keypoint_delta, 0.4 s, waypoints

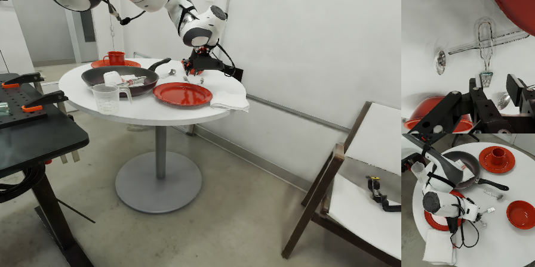R -16 282 1016, -24 82 52, -92 -2 -38, 36. Camera 340, 6 53 85, 99 -11 0

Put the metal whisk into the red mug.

R499530507499499499507501503
